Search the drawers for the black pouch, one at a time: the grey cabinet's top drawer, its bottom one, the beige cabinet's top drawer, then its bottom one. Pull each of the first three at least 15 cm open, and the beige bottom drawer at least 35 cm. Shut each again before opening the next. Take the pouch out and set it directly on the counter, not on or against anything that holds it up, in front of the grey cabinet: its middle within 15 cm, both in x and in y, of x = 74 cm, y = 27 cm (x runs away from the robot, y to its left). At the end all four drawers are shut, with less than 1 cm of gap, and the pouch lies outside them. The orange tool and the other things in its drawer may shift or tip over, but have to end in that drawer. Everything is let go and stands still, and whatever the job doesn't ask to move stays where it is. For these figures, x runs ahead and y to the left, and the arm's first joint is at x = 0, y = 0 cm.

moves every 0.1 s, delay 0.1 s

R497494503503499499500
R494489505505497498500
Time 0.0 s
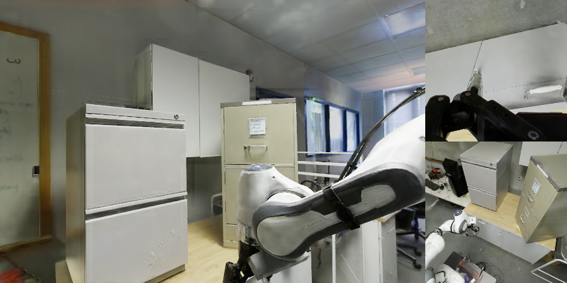C499 R523599388496598520409505459088e616503302

R488476512511494496500
R482463518516492494500
R477453523520490493500
R475447525522490492500
R475446527523489491500
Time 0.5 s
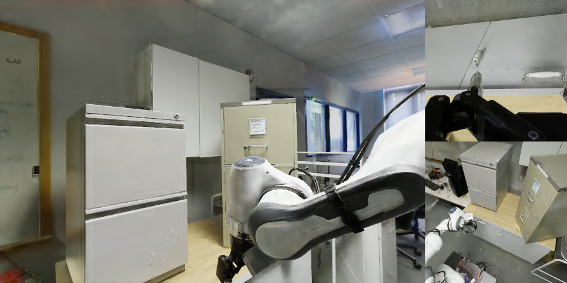C499 R518590392498594535414517451088e614503301

R475445527523490490500
R475446528522490490500
R475446528522490490500
R474447529522490490500
R474447529522490491500
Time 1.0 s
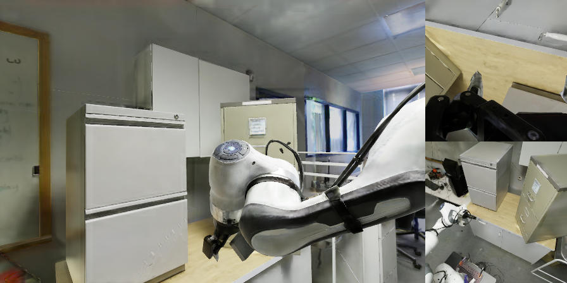C499 R508570400499579562426541446088e611504299

R473447528522490491500
R472446528522490491500
R471446528522489492500
R469446528522489492500
R469446529522488492500
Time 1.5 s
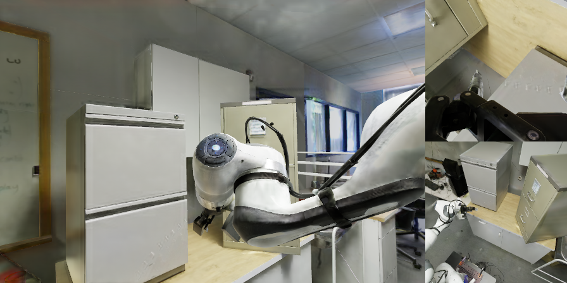C499 R500553408497560580439563451088e608503300

R468446529523488492500
R468446528523487492500
R468446527522487492500
R468446527522487492500
R468446527522487493500
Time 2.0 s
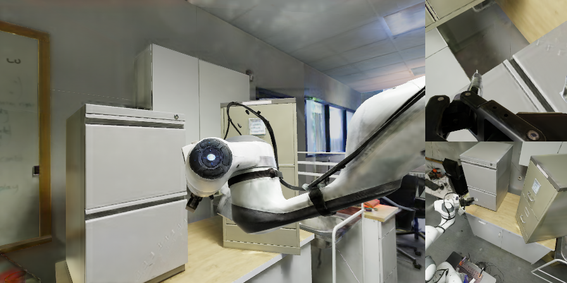C499 R489532418487531594457584466088e604503304

R468446527522487493500
R468446527522487493500
R467446526522487493500
R467446526521487493500
R465444527521486493500
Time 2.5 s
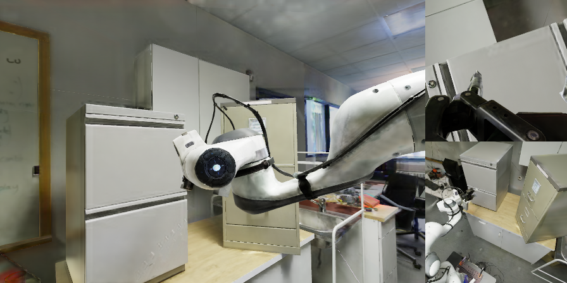C499 R479513426473504596471595488088e600503310

R464442529521486493500
R462438533520487493500
R460436536518488494500
R457435540514489495500
R455434543511491496500
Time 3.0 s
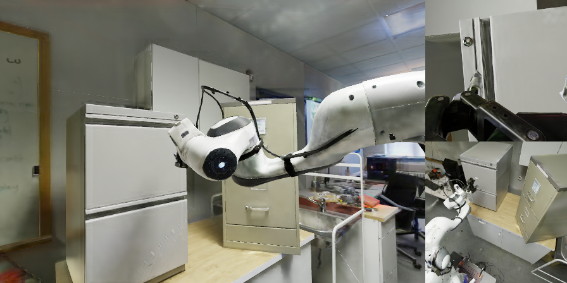C499 R470494433460484590480598509088e597503321

R456437546508493497500
R456439547505495498500
R462452541503496498500
R467464534501497499500
R477479525
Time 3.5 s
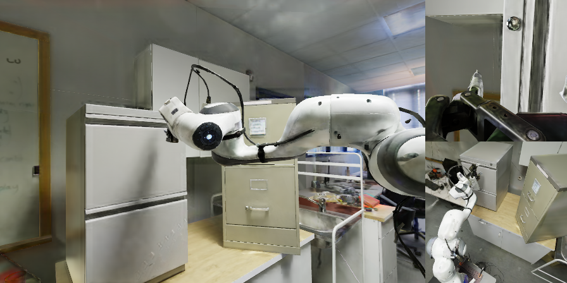C499 R456470447453475585484597519088e588510345

R484487516
R490491509
R494492504
R496493502
R497494501
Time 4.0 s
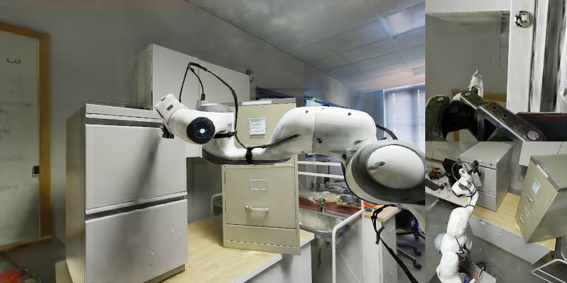C499 R452467452452476584484597519088e583515353

R498496501
R498499502
R499501501
R499501501
hold
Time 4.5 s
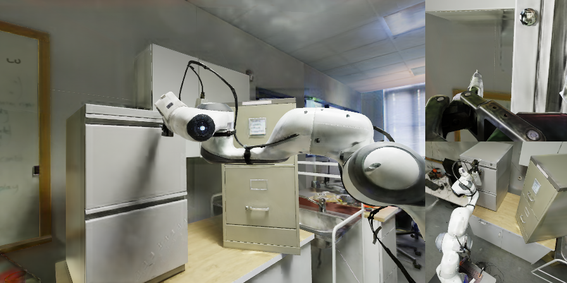C499 R451466452451476584484597518088e582516354

hold
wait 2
R500498501
R499495502
R497495503
R496497505
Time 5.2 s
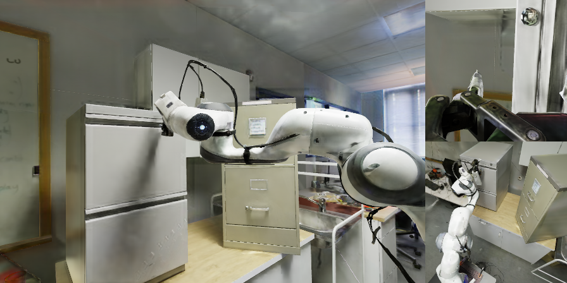C499 R451465452451476584484597518088e581517354

R494500507
R492501509
R491501511
R491500511
R492499510
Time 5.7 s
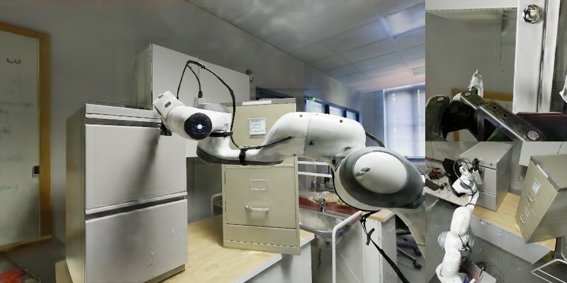C499 R450465454451476584484597518088e579519356

R493498509
R494496508
R494496507
R496493505
R498490504
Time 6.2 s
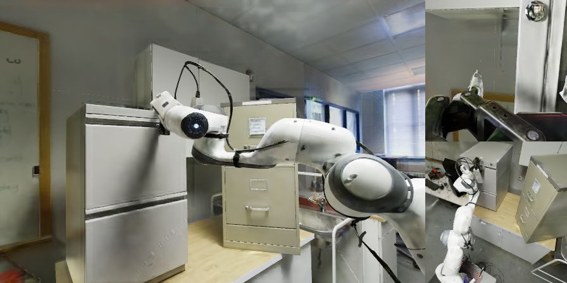C499 R447464456451476584484597519088e574523359

R501484500
R504480497
R506476494
R509468491
R512462487
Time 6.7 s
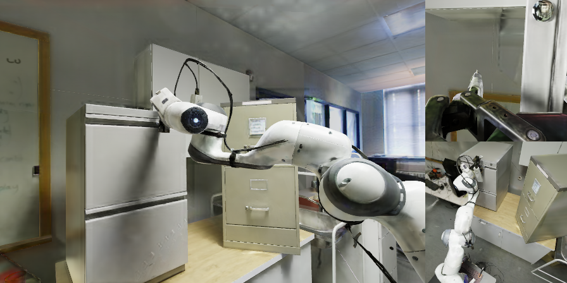C499 R447463457451479584486598516089e572525360

R516456483503500503500
R522456476504500504500
R528456469504501504500
R538457458505501504500
R547458447506501504500
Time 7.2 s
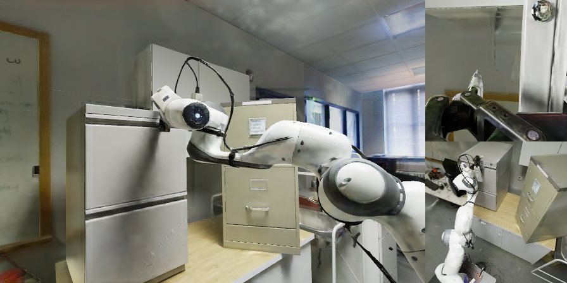C499 R447463457450482585487598513089e573524360

R544458450506501504500
R539458456507502503500
R534458462507503503500
R539458456507503504500
R546458449507502505500
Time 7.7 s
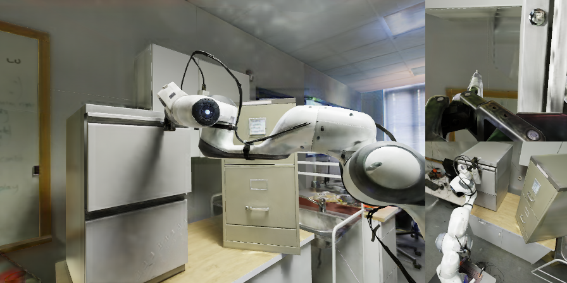C499 R453463450449483584487598512089e583515353

R543458452507502505500
R538458457507503504500
R540458456507503504500
R545459450507503505500
R541459454507502505500
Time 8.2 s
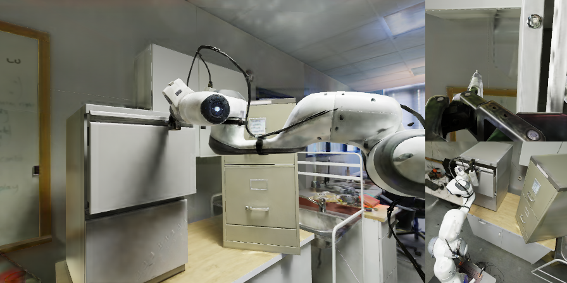C499 R458463445449484584488599512089e589510345

R546459448508503505500
R540459455508503505500
R543459452508503505500
R539459456507503506500
R540459455507503506500
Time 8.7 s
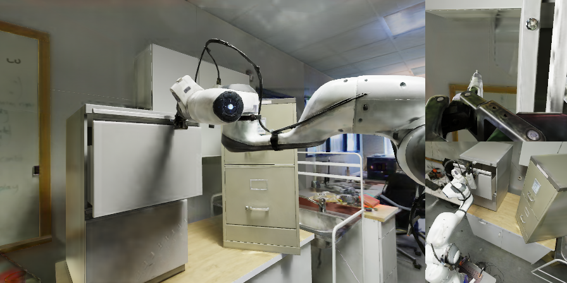C499 R465463436448484584488599512089e595505333

R540459455507503506500
R539459456507503506500
R537459458507503506500
R535459460507503506500
R532460463507503506500
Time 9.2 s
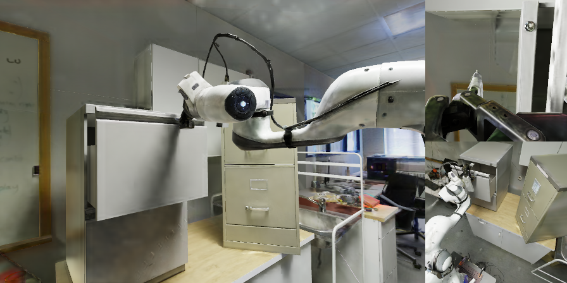C499 R471463431448484584488599512089e598503324

R530460465507503506500
R529460467507503506500
R528460468507503506500
R528460468507503506500
R526460471507503506500
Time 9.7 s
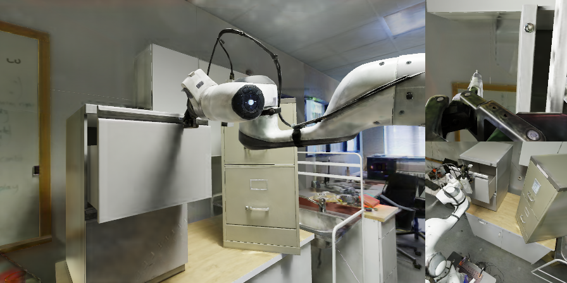C499 R474463426448483584489599512089e600502317

R524460473507502506500
R522460475507502506500
R520460476506502506500
R520460477506502506500
R520460477507502506500
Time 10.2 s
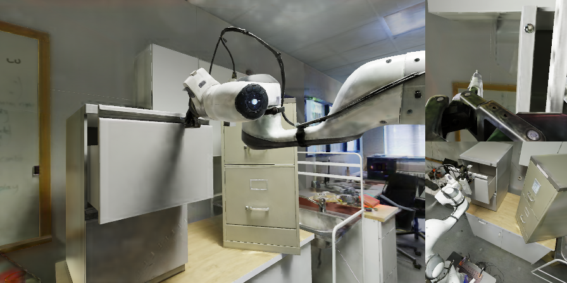C499 R476463425448483584489599512089e600502315

R519460477507503506500
R519460477507503506500
R516470481507503506500
R512480485507503506500
R508490490507503506500
R504500495506503505500
R502502498505503505500
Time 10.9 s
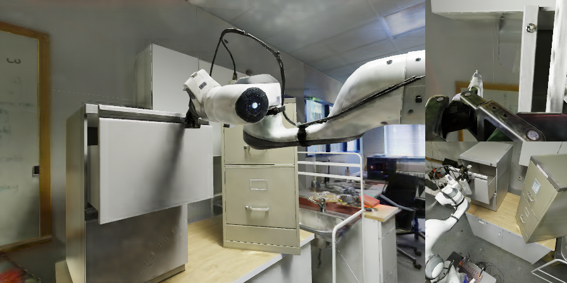C499 R476463424448481583487598515089e600502315

R500504501503503504500
R500504506502503503500
R500504509501502502500
R499504513501502502500
R497503516501502502500
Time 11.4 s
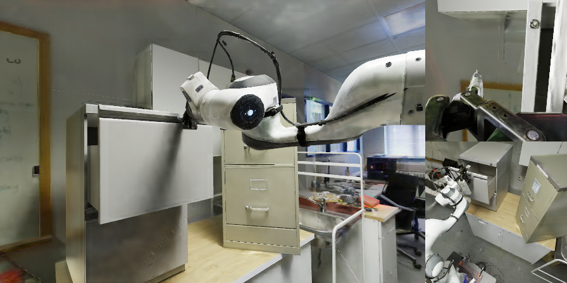C499 R474463423449477583485597517089e600502315

R493503520501502502500
R490503525501502502500
R483503532
R478503538
R472503544
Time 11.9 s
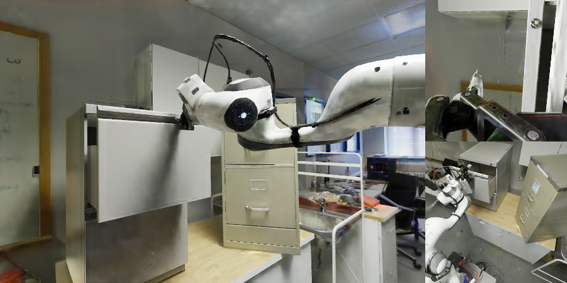C499 R471463426450476583484597518089e598503320

R469503549
R466503551
R465503553
R465504553
R465504553
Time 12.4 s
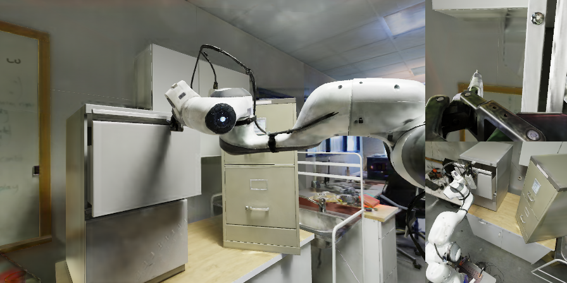C499 R461463438450476583484597518089e592507337

R467506552
R468508550
R473509544
R478510539
R484510532
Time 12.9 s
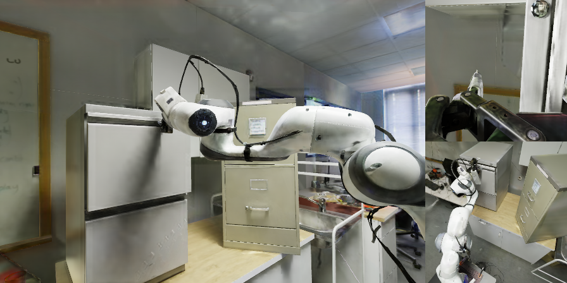C499 R450463450449476583484597518089e581517354

R488508526
R492508521
R494508518
R495509516
R496511515
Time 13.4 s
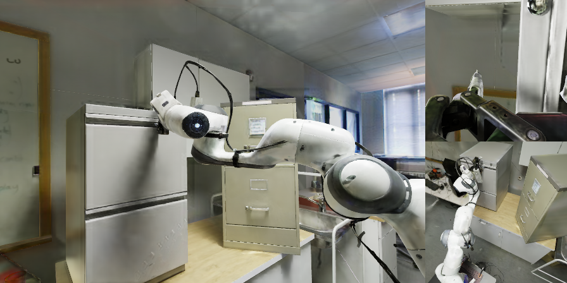C499 R446464455449476583483597518088e574523359

R499513511
R502515508
R508515501
R514515495
R521516488
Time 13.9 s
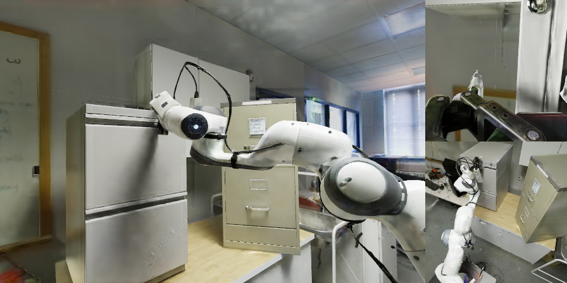C499 R445464456450475583483597519088e573524359

R526516481
R527529479
R528539479500503499500
R527550483501504499500
R527556487501504500500
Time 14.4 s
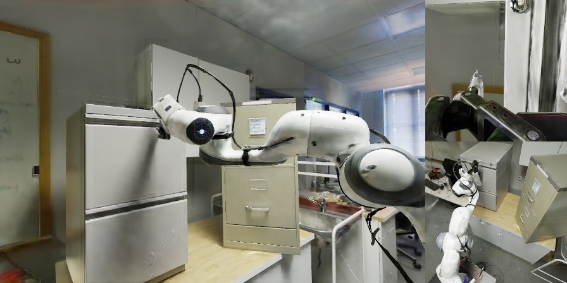C499 R448470450448476582483597517088e581516354

R527556490501504500500
R526555492501504500500
R524553494501504501500
R522551494502504501500
R521551494502503501500
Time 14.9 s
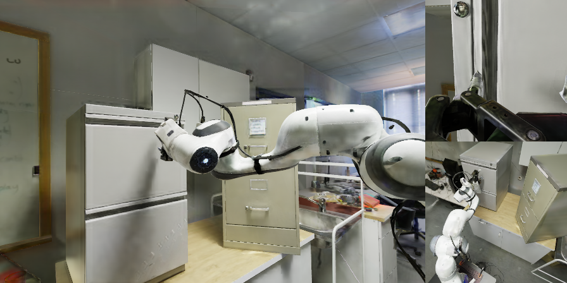C499 R451488448449478583484597516088e587511347

R520551495502503501500
R520549495502502501500
R519548495503502502500
R518547494503502502500
R518547494503501502500
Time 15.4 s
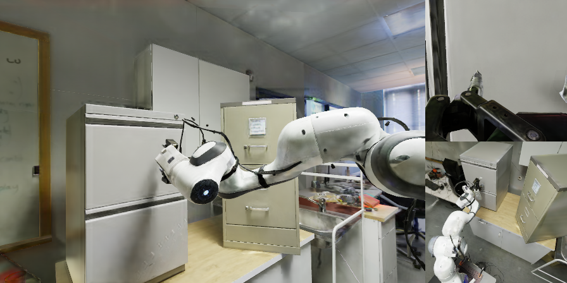C499 R452509448450479584485598516088e588510345

R516546494503501502500
R514546495503500502500
R512544496503500502500
R509531496503500502500
R505528499502500502500
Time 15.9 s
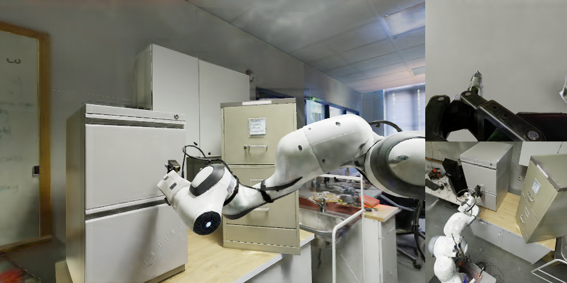C499 R454527448451479585486598516088e587510346

R502524501502499502500
R501522503503499503500
R501521503503499503500
R501518503502499503500
R502513501502499503500
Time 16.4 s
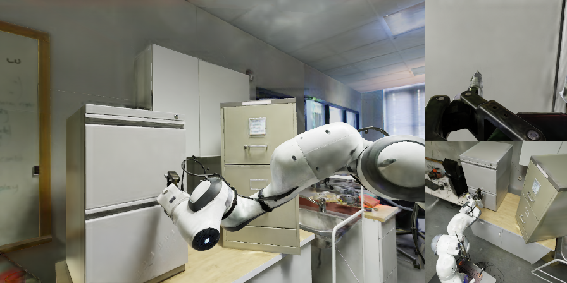C499 R453536449452478585486598517088e586512349

R502509500502499503500
R502506500503499503500
R502506500503499503500
R501506501502499502500
R501507501502498502500
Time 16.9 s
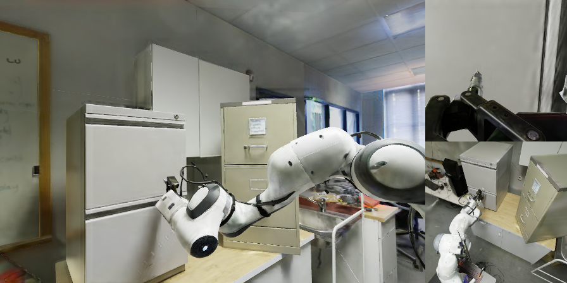C499 R452541451452479585486598517088e584514351

R501504500502498503500
R502501500503499503500
R502499499503499503500
R502497499502499503500
R502497498502498503500
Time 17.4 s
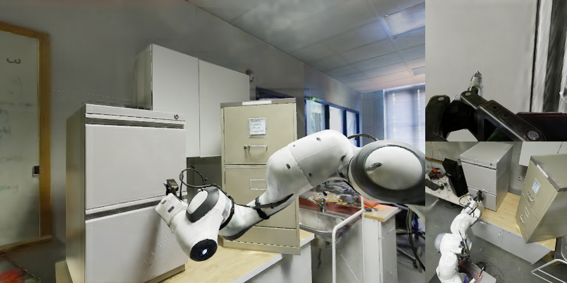C499 R452543451452479585486598517088e584514352

R503496499502498503500
R503497499502499502500
R503499499
R502500497
R502501497
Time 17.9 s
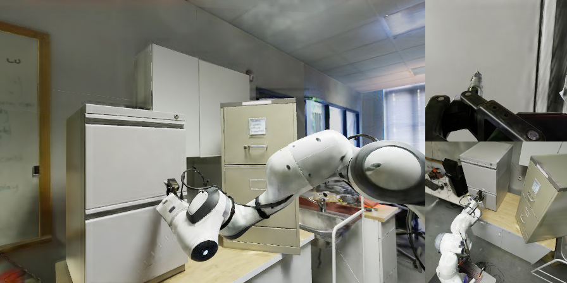C499 R452542451451476584484597518088e584514352

R502501497
R502500498
R502499499
R502498499
R502498499
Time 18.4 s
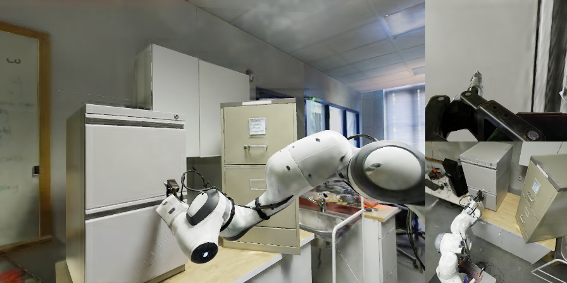C499 R452543451451476584484597518088e584514352

R502498499
R502499499
hold
hold
hold
hold
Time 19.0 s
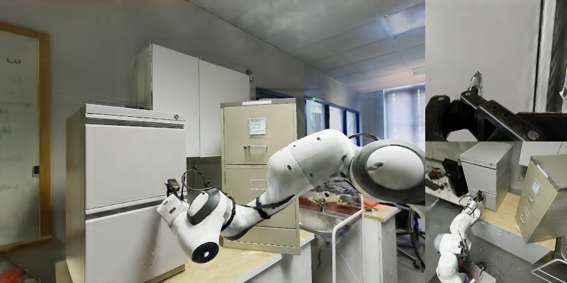C499 R452542451451476584484597519088e584514352

hold
R497500504
R494500507
R492500510
R489499512
R486500513
R483501515
R481503515
R479504516
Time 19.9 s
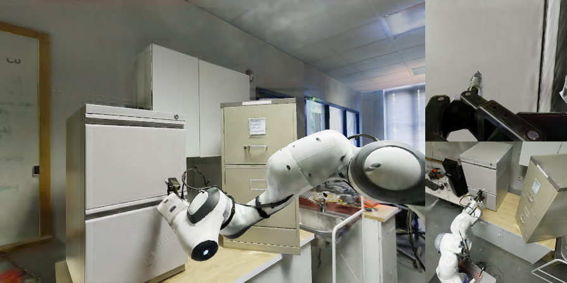C499 R452541453452475584483597519088e583515353

R480504516
R480503515
R482501514e486512510
R483500512e486511508
R485496509
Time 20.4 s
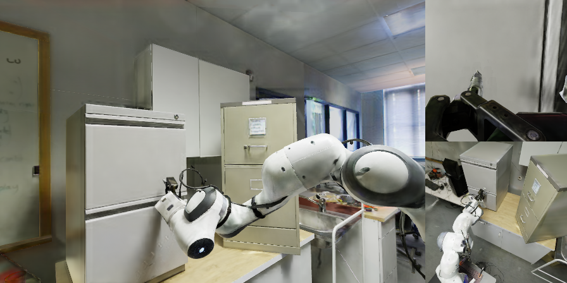C499 R450541455452475584482597519088e582517355

R487493507
R490488506
R492484505
R493475504
R494467502
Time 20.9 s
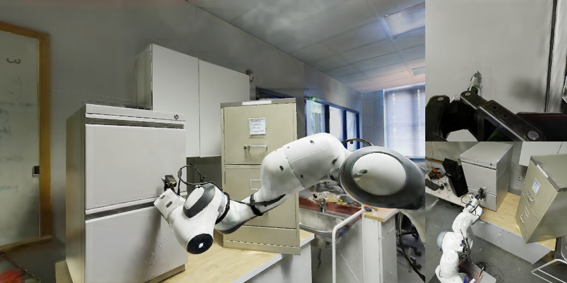C499 R448539456451476584483597518089e581517355

R498462498
R501457495
R506457488503500501500
R512457482504500501500
R521458471505501501500
